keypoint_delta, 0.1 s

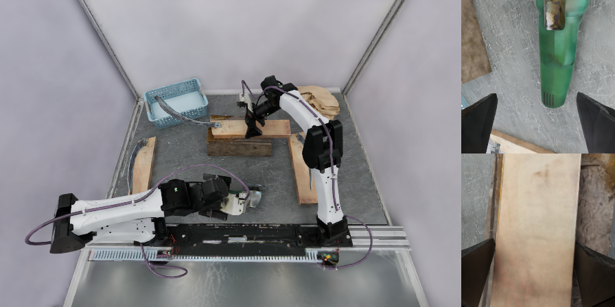R 45 733 541, -77 63 -8, -2 10 100, 86. L -78 718 248, 39 83 40, -12 48 -87, 86. Camera 855, -3 87 49, 100 3 0

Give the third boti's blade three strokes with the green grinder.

R505473500490492505492484514
